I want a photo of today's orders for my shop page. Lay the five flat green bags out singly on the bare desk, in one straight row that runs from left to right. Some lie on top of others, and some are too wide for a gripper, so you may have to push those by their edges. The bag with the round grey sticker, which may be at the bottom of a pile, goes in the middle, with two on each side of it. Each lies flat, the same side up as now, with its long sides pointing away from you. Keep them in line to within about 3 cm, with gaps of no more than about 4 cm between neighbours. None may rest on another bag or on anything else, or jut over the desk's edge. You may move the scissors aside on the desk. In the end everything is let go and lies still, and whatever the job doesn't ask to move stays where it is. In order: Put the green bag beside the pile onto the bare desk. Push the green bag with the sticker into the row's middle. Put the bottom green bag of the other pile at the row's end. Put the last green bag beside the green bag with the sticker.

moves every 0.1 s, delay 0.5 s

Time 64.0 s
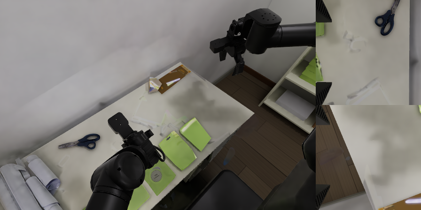C555 R590654412513599504469500595108e653583373 L473663314473592530575501566108e477584210

L497497500
L497497500
L497497501
L498497501
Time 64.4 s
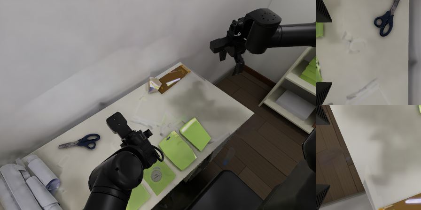C555 R590654412513599504469500595108e653583373 L472662314473592530575501566108e477584210

L499498501
hold
hold
hold
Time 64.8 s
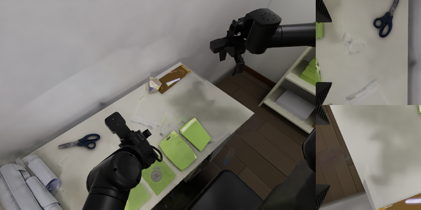C555 R590654412513599504469500595108e653583373 L471661314473592530575501566108e477584210

hold
hold
hold
hold
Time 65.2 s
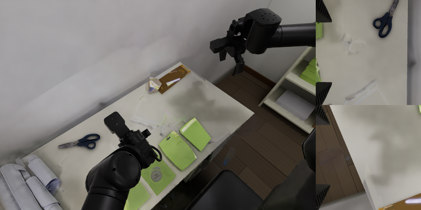C555 R590654412513599504469500595108e653583373 L470661314473592530575501566108e477584210

hold
hold
hold
hold
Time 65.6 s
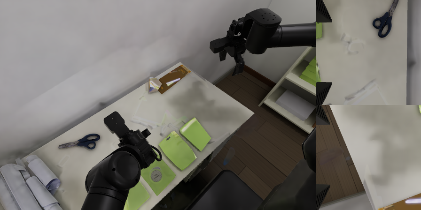C555 R590654412513599504469500595108e653583373 L470661314473592530575500566108e477584209

hold
hold
hold
hold
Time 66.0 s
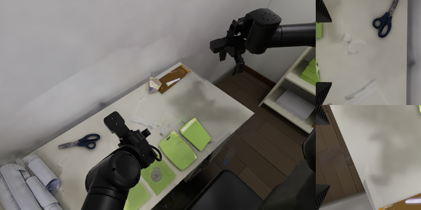C555 R590654412513599504469500595108e653583373 L470661314473592530575500566108e477584209

done
